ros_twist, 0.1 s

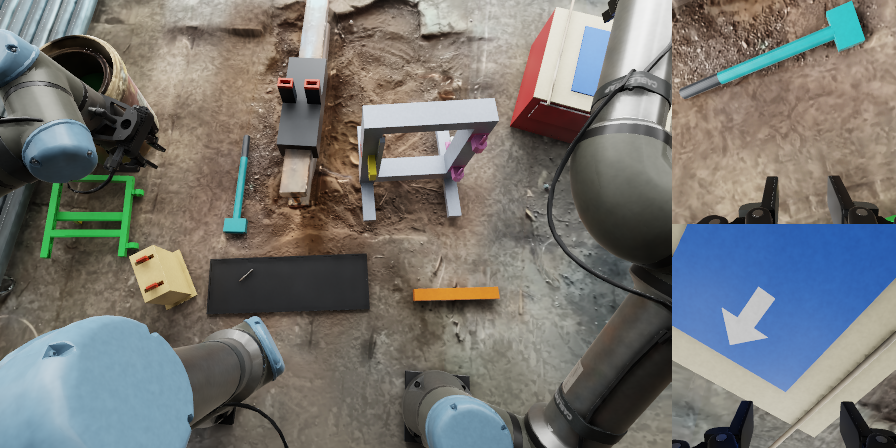R 834 -585 222, 28 9 -95, -35 94 -1, 60. L 467 379 180, 6 -9 -99, -96 26 -8, 35. Camera 159 -57 831, 27 6 -96, 8 -100 -4

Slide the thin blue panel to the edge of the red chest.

right_twist: {linear: {x: 0.113, y: -0.157, z: -0.055}, angular: {x: 0.06, y: -0.45, z: -1.34}}
right_gripper: {position: 0.060}
left_twist: {linear: {x: -0.105, y: 0.245, z: -0.090}, angular: {x: 0.28, y: 0.09, z: 0.44}}
left_gripper: {position: 0.036}
